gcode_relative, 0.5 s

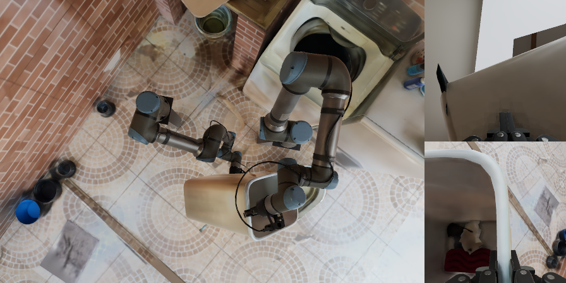R -422 -181 1088, -50 35 -79, -25 82 52, 14. L -418 -160 480, -79 1 62, 57 -37 73, 0. Camera -168 33 2199, 3 0 -100, 19 -98 0

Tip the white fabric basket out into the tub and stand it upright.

T1 G91 G1 X-37.0 Y-126.8 Z-67.8 A14.7 B4.4 C0.7 S0.1
T2 G91 G1 X-83.1 Y26.9 Z-32.4 A21.9 B4.5 C-6.2 S0.3
